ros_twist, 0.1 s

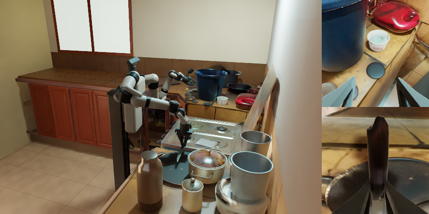R 478 -358 97, 0 -15 -99, 100 -9 1, 17. L 443 468 263, 80 44 -41, 48 -88 0, 53. Base. Camera 662 -1640 807, -23 91 -34, 97 24 0

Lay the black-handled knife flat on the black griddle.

right_twist: {linear: {x: 0.044, y: -0.136, z: 0.005}, angular: {x: 0.00, y: 0.00, z: 0.00}}
right_gripper: {position: 0.000}
left_twist: {linear: {x: 0.000, y: 0.000, z: 0.000}, angular: {x: 0.00, y: 0.00, z: 0.00}}
left_gripper: {position: 0.054}
cmd_vel: {linear: {x: 0.000, y: 0.000}, angular: {z: 0.00}}
